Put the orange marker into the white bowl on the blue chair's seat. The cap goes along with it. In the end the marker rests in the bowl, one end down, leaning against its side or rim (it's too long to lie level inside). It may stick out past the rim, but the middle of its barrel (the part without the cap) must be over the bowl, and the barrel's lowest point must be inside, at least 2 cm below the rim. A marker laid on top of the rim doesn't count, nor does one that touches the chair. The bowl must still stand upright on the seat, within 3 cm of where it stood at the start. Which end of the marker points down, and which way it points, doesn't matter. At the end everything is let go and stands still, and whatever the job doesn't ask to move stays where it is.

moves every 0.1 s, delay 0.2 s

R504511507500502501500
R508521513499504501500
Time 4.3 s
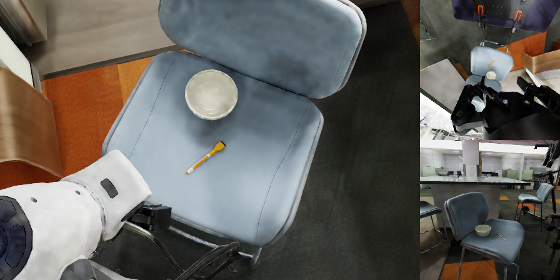C575 R471686276517596521402514514085e447614143

R515539525499508503495
R521553534498512504495
R525566541496514504491
R527573544495515505500
R527576547495515505493
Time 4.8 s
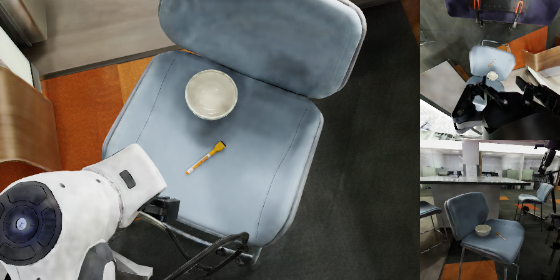C575 R474696281516597520403511521079e448608153

R526577549495515505500
R525576551495515504493
R524577552495515505500
R523579553496516505493
R523580553496516506500
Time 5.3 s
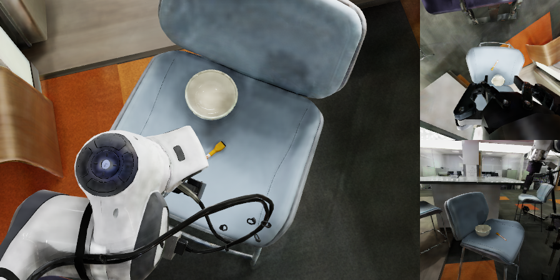C575 R484723295513598513408507539069e455597188

R522582551496516506493
R522584550497515506500
R523585547497515505493
R524586545498515504500
R522587542498515504492
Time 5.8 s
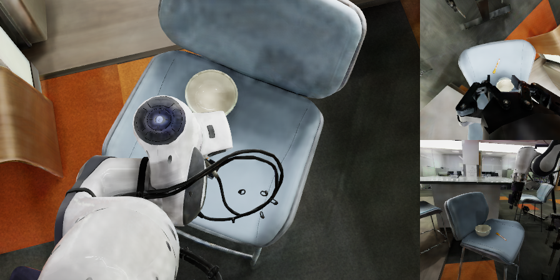C575 R491751309508600506417503555060e471605225

R519588540498515504500
R515583535498514503493
R512578531498513503500
R509565525499511502500
R507554521499510501500
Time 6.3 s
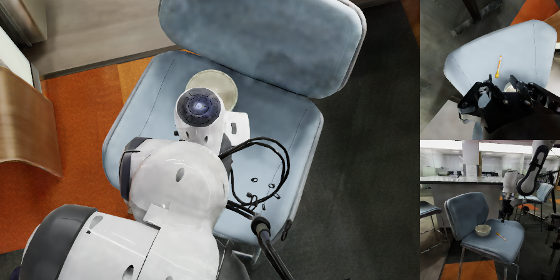C575 R498782319502600501428500569050e483625249

R505538516500508500500
R504525513500506500500
R503513511500504499500
R503505509500503499500
R503501508
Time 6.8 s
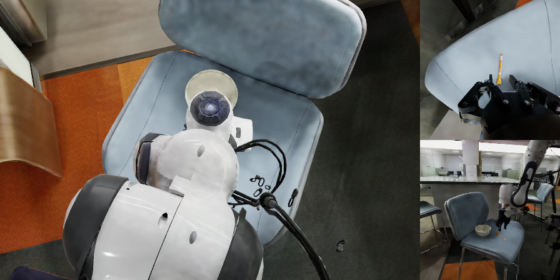C575 R499799323499600499435500576049e487640259

R502500506
R502500505
R501500504
R501500503
hold
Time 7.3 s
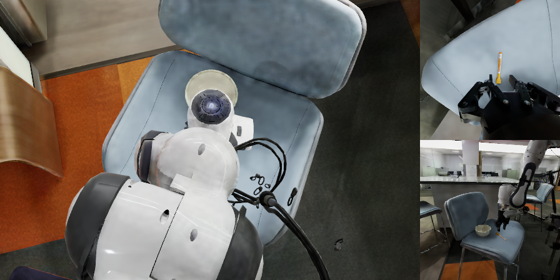C575 R499800324499600500436499577049e487642260

hold
hold
R501500498
hold
hold
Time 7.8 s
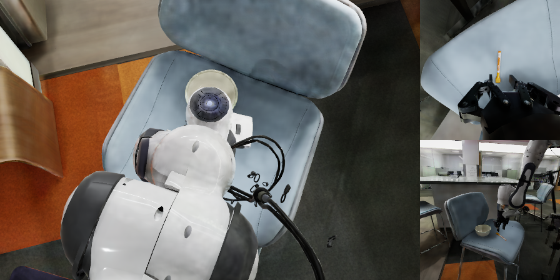C575 R499800325500600500436500577049e486642261

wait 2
R497507498
R493514497
R492524497
R493530499
R496530502
R498528504503500499500
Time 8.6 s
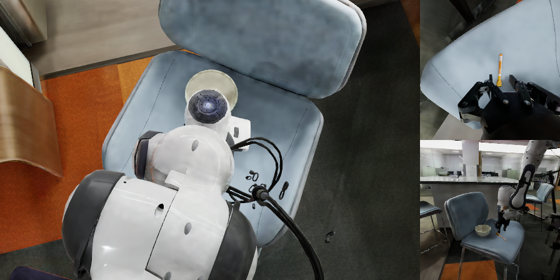C575 R498804323499600498436501577049e486644262

R500522506503500499500
R501516506503500499500
R501510507503500500500
R501506506503500500500
R501504506503500500492
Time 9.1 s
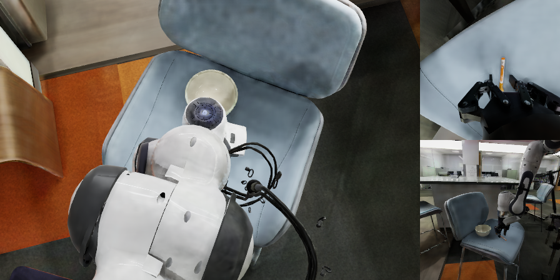C575 R497812322500600497436502577049e485651265

R501503505503500500492
R500502504503500500485
R500502504503500500492
R500502503503500500462
R500502503503500500468
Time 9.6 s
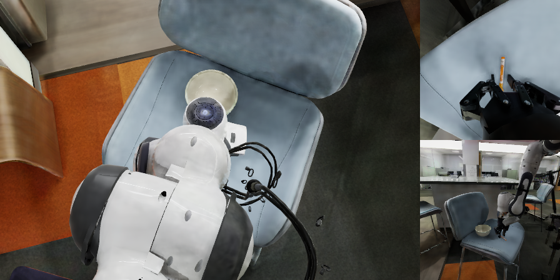C575 R497813323500600497436502577035e486652265

R500502502502500500471
R499503500502500500479
R498503500501500500488
R497503499501500500492
R497503499501500500492
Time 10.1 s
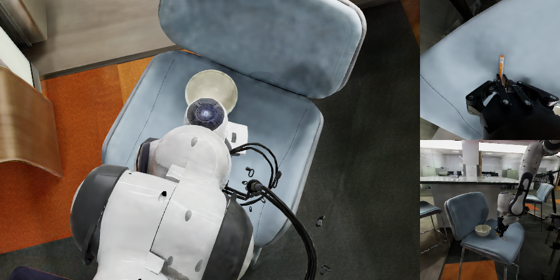C575 R498813324500600499436501577008e486652265

R497503499500500500492
R497495500
R497487500
R498468503
R498450507
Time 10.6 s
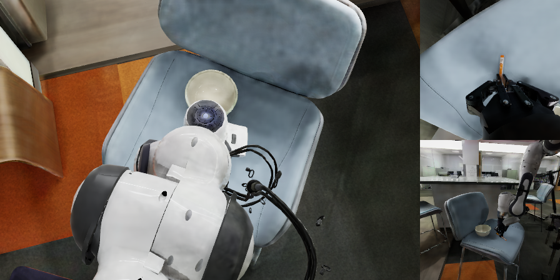C575 R498813324500600500437500577008e486652265

R499434512
R500425514
R500431512497499501492
R500441509497499501492
R499461500497499501492
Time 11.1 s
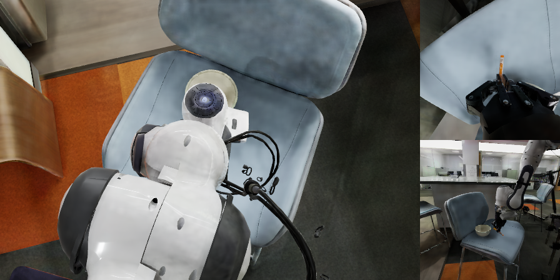C575 R498800331501600503437498578008e484645263

R499476493496499501492
R499486489496498502492
R499489489496498502492
R500489490497498502492
R500488492497498501492
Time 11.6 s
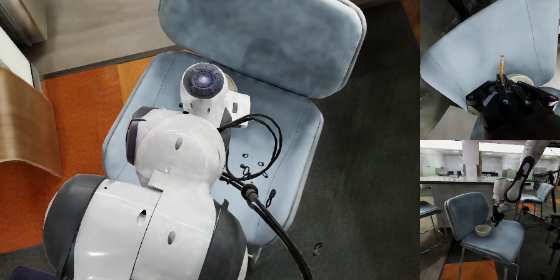C575 R498791335501600503437499578008e483638259

R501488493498498501492
R501489495
R501493496
R500497497
hold
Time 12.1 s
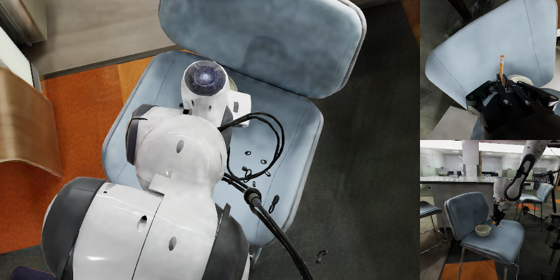C575 R498788333500600500436500577008e483636258

R499502500
R500503502
R501502503
R501502503
R501502503
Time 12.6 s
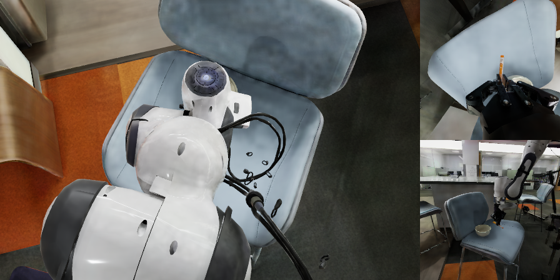C575 R498787332500600500436500577008e483635258

R501502503
R501502503
R501502503
R503500514503501497492
R506497524505501494492
R509494541509501489492
R512493552511501485492
R513495560513501482492
R513497563514501481492
R514511561514501481492
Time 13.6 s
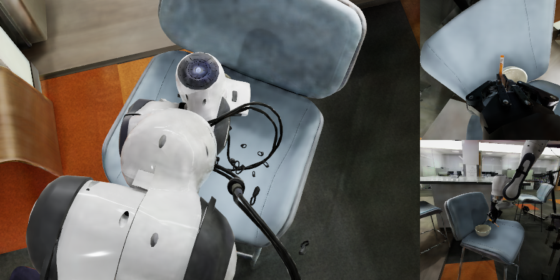C575 R500784342508599508436499577008e478637260

R515524558515501481492
R513537545514501482492
R510545534513500483492
R506544523511499485492
R504538518510499487492
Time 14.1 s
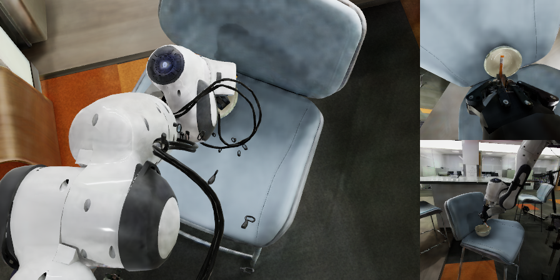C575 R504788360528593523437500578008e463649268

R503528515508499491492
R503520514507500493492
R503512512506500496492
R503507511505500497492
R502503509504500498492
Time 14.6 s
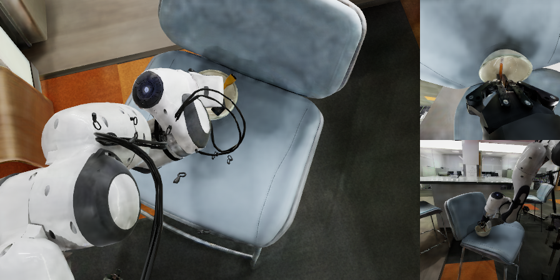C575 R505801363539587531436502577008e451665272

R502501507503501498492
R501499506503501499492
R500499505503501499492
R500500504
R499500504
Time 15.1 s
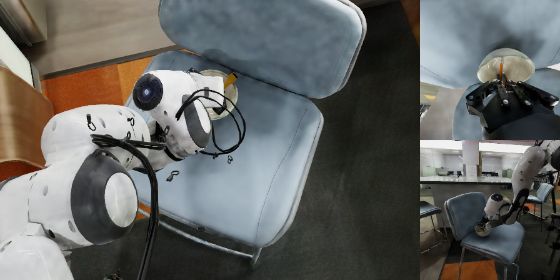C575 R506802364540586532436501577008e450669273

R499500503
R499501502
hold
hold
hold
